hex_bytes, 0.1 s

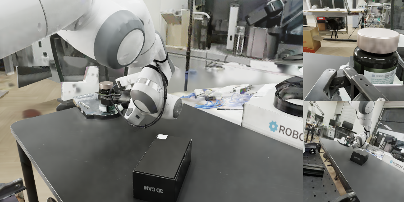R -182 362 1044, -78 7 62, 62 1 78, 63. Camera 449, 0 35 94, 100 0 0

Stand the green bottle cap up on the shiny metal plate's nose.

800800800800800800BC5
